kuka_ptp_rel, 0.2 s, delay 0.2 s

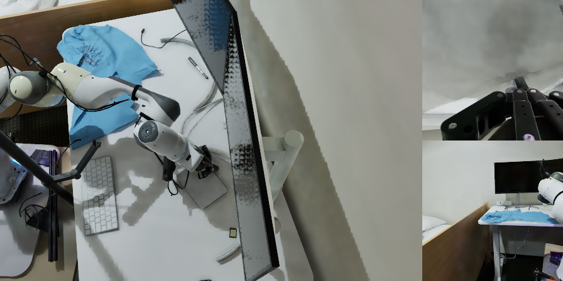R joints -54 71 -66 -70 86 133 -40, 878 -29 18, 57 4 -82, -5 100 1, 0. Camera 897 -507 1156, -3 46 -89, 100 5 -1

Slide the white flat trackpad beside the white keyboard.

PTP_REL {A1 0.00, A2 -0.65, A3 -0.26, A4 -1.00, A5 -0.60, A6 -1.41, A7 -0.70}
